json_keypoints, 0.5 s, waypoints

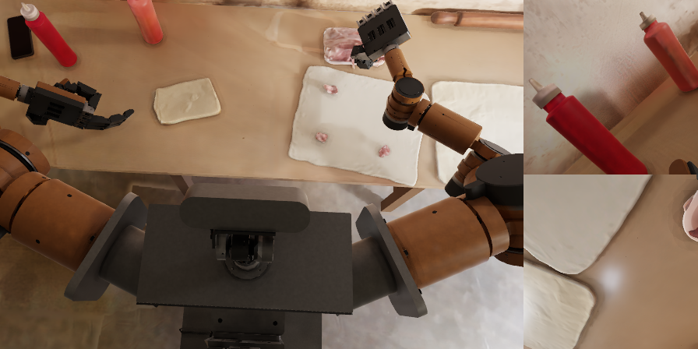R 650 -370 54, -1 -40 -92, -94 31 -13, 12, tips -93 -82 141, -90 -104 138, -54 -103 134, -37 -90 42, -19 -109 35. L 432 519 115, 93 1 -36, 1 -100 0, 151, tips -94 46 167, -184 208 115, -159 231 111, -37 91 43, -19 109 35. Camera -147 -21 1189, 30 1 -95, 5 -100 1
{"right": {"points": [650.7, -321.7, 164.3, 664.9, -374.8, 56.4, 635.2, -364.8, 52.3], "thumb": [-93.3, -81.6, 140.6], "index": [-90.1, -103.6, 138.4], "middle": [-53.8, -103.3, 134.0], "ring": [-37.3, -90.3, 42.1], "little": [-18.8, -108.9, 35.1]}, "left": {"points": [319.9, 518.4, 159.0, 432.3, 433.5, 115.8, 431.1, 604.5, 115.1], "thumb": [-94.3, 46.2, 166.8], "index": [-183.7, 208.0, 114.6], "middle": [-159.3, 231.5, 111.2], "ring": [-36.8, 90.6, 43.0], "little": [-18.7, 109.2, 34.7]}}

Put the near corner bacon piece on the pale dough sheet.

{"right": {"points": [518.2, -363.8, 172.5, 545.7, -411.1, 64.6, 515.9, -409.7, 60.6], "thumb": [-92.9, -81.8, 140.3], "index": [-90.1, -103.4, 138.3], "middle": [-54.2, -103.8, 133.9], "ring": [-37.5, -90.6, 42.2], "little": [-19.0, -109.1, 35.1]}, "left": {"thumb": [-94.3, 46.0, 166.9], "middle": [-159.2, 231.4, 111.4], "little": [-18.8, 109.3, 34.6]}}
